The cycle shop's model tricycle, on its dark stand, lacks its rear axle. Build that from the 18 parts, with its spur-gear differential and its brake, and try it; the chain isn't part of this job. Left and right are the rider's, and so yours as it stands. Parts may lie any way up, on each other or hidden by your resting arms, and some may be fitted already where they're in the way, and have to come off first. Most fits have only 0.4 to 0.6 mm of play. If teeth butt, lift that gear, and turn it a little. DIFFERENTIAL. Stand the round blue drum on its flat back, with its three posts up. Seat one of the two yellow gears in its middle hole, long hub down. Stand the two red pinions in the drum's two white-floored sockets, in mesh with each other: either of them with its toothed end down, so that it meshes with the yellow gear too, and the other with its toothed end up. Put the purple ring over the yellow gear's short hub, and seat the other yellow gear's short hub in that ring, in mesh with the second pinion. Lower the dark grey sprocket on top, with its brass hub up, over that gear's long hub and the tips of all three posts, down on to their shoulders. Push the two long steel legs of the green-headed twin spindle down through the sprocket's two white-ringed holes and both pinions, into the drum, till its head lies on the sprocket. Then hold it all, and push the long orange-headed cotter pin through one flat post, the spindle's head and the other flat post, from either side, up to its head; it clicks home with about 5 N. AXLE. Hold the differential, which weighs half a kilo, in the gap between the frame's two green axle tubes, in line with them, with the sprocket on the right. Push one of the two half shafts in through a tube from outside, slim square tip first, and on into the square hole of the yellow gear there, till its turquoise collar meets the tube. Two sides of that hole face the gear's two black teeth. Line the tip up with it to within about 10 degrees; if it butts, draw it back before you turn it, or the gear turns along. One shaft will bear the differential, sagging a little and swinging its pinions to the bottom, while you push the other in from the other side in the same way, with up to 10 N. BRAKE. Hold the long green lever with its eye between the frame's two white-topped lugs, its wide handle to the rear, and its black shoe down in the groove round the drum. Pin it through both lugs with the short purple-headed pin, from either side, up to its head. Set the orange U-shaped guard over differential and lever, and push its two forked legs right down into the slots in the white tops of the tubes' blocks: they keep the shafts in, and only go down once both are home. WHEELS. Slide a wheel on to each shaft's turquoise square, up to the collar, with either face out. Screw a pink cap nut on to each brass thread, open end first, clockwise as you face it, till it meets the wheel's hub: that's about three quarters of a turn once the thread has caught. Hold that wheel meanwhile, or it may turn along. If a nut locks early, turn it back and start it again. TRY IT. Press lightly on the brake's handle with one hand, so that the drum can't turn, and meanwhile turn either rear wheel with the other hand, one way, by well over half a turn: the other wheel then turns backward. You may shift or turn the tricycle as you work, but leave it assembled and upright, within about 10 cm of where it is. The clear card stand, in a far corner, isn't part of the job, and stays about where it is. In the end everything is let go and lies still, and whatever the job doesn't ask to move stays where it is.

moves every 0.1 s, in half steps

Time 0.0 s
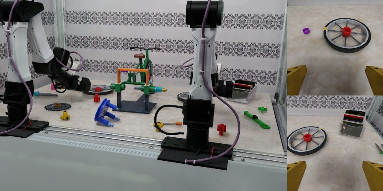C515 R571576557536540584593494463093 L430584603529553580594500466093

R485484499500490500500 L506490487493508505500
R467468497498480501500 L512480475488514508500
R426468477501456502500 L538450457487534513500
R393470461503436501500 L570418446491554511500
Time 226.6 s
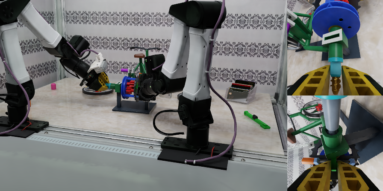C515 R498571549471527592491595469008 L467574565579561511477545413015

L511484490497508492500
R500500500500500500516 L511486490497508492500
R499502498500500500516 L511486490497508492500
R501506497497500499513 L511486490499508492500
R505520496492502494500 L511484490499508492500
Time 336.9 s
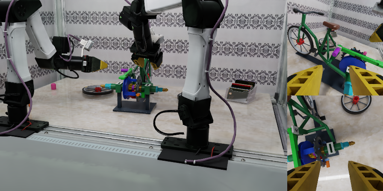C515 R511550546521584551588507452044 L463554575598513517519477405040

R670506562496536489500 L362552499441404537500
R634536583494530494500 L361560497436404535500
R617556606495530498500 L356572495431404534500
R587576629496526501500 L351578490427400534500
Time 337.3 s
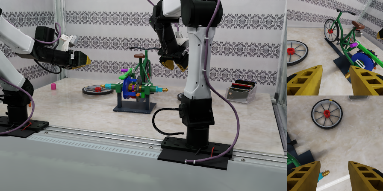C515 R536556555535585538575499434044 L444553574578531554562467429041

R569574645501524504500 L345578486426398532500
R557570654506522506500 L344558482430396531500
R557572654506524506500 L342536483438396528500
R554570644508522506500 L342526478442396529500
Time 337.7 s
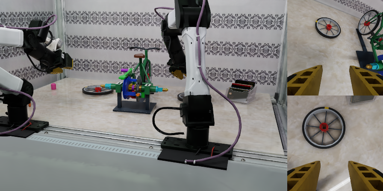C515 R547570576539587530565497424044 L423558572541558570591465476041

R551570635508522506500 L341526475444394528500
R544568601508518506500 L342524472446394527500
R536570574506514504500 L345522473448394528500
R522552539503510503500 L353516479454400526500
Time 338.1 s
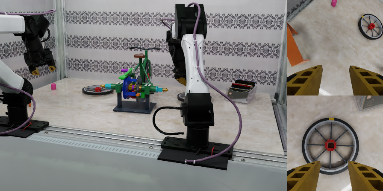C515 R554580589541587527559498419044 L402561569498580560594481530041

R510530530505506502500 L363510484460408525500
R505512526508504504500 L390522487471428521500
R503506527510504503500 L415534487480446515500
R502508525507504502500 L449528488490468508500
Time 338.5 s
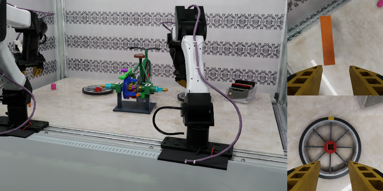C515 R554582590541587527558498419044 L387565568472587540580498561041

R503508522507504502500 L469516490496480506500
R504510518505504502500 L483512493499486503500
R503512508 L487512494499490503500
R503508503 L489512493498490501500
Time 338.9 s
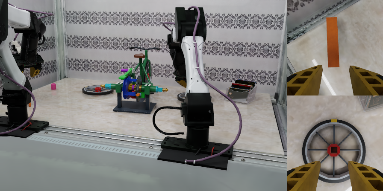C515 R555583592540587528557500418044 L385565568469587539577499563041

L489512493498490501500
L490510497498492501500
L493506498
L496502501
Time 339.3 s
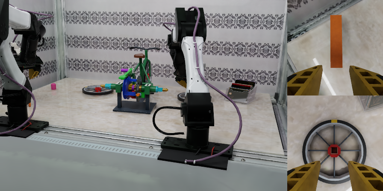C515 R555583593540587529557501418044 L384567567468587536575501566041

hold
hold
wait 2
R506514506 L496512514504500501500
R511526513502500499500 L492520526506500500500
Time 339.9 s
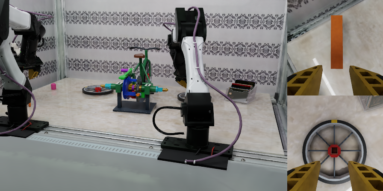C515 R555583593540587529557501418044 L383568567467587536574500567041

R514532516 L490526531506502500500
R515534514 L493520530506502500500
R511528509 L497516527506506500500
R508522506 L500514519504508501500
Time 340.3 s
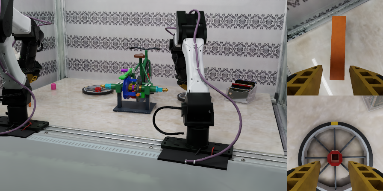C515 R557588595541587529555503417044 L381572570465587536572500569041

R508522504 L499514515502508499500
R506526500496496499500 L500514513502508499500
R508530497493496498500 L500514513500508500500
R507532495493496498500 L502514512499508498500
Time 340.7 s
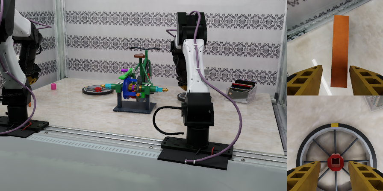C515 R558590596540587529555503416044 L380575570465587535572501570041

R503522497495496498500 L504510511499508498500
R501512497497494499500 L506504511501508497500
R501510497497494499500 L510502509501508497500
R501510496495496498500 L509500507501508497500
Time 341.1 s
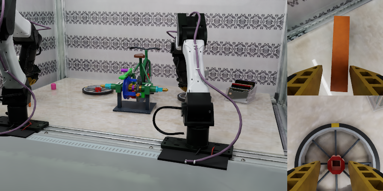C515 R559591597540586530555503417044 L379576571464586535571501570041

R501510491495496498500 L509502507501508497500
R501510491495496498500 L508502506501508497500
R501510491495496498500 L510502505501508497500
R501510491 L508500504499506498500
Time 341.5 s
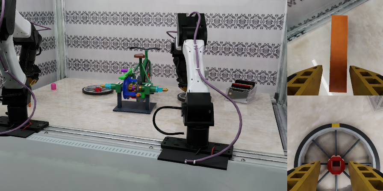C515 R559591597540587530556502417044 L380576571465587536573501569041

R501510491 L505498502
R501506496 L505498502
L503498503
hold
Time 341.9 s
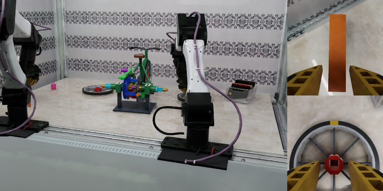C515 R559592596540587529557501418044 L380576571466587536574500568041

hold
R500500500500500500460 L501498502502500499460
R500500500500500500460 L501498502502500499460
R500500500500500500472 L500498500502500499475
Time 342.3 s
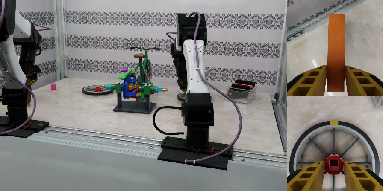C515 R559592596540587529557501418029 L380576571466587536574500568025

R500500500500500500472 L500498500502500499475
R500500500500500500472 L500498500500500500475
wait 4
R498482494496502501490 L502478493497498499490
R496464489495502504490 L506460485496498499490
R489448474492506513490 L520432485494502500490
R484432467491512524490 L535412486494506500490
R475416447490522544490 L571396484494532502490
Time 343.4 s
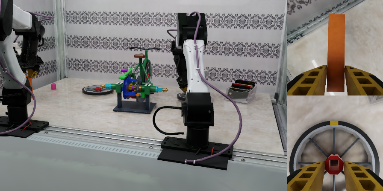C515 R558590593536591523555499417029 L385565573470587539578499563025

R471402428489532561490 L594390478494552502490
R465388404484542577490 L608402469493576505490
R458370390483548586490 L613412465492592507490
R449364391485552592490 L610434464490604508490
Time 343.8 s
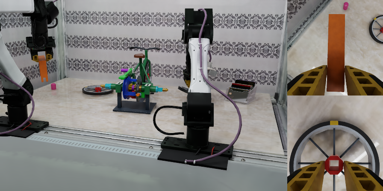C515 R557582582508599510537506407029 L404548573488586550596497527025

R438372388485552596490 L610444464491610510490
R426396390483550599490 L607452467493614509490
R418416393480550602490 L610454468494618508490
R408444392477548605490 L609460473496620508490
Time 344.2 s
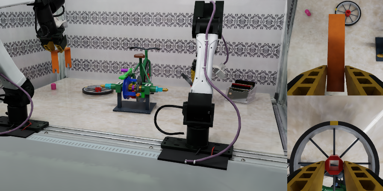C515 R553573567468595505509508401029 L420539570514586549596500473025

R402456401477548605490 L611464472496622508490
R403464409477550603490 L614466469498622507490
R405464423482550600490 L615464466499622504490
R417462444486548587490 L618468461499622503490
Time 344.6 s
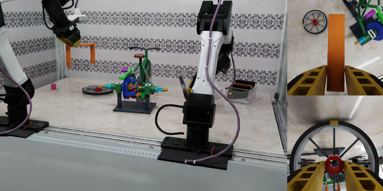C515 R542577551430571504485491402029 L437534569536587534565503424025

R429466459488544574490 L619470459499622503490
R425468479489530555490 L631474457496620501490
R421470491492518537490 L639478456496620501490
R441470499495510521490 L654492457497608499490
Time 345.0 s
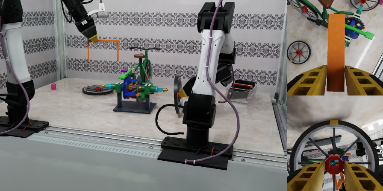C515 R534576547416553512474481405029 L459529568548587510512505401025

R456470501496504514490 L663504458497594497490
R473470501498504511490 L639534454495564498490
R480470498497504510490 L614554456493540498490
R480470498499504509490 L570562465494520500490
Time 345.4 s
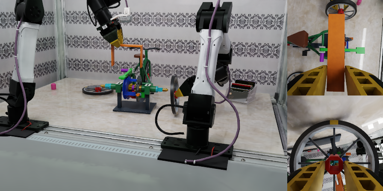C515 R532576547416552512474480405029 L480534562548588494479505402025

R480470498499504509490 L550564480495510498490
R482470498499502509490 L530572490492504501490
R485472499499502509490 L521576493492500501490
R491474499499504509490 L516550492493500498490
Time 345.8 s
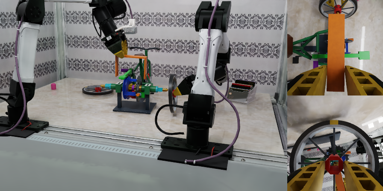C515 R531575547415551513474481405029 L483545561546588491476503403025

R495480498498502507490 L516526492495500498490
R496486495 L516504492496500495490
R499494496 L514500491494500496490
L511502488495500498490
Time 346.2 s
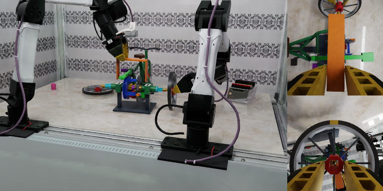C515 R530573547414549513474478406029 L484546561547588492476504403025

L508502487493500498490
L506504487493500498490
R503502503 L503504490494500500490
R501502504 L502504495
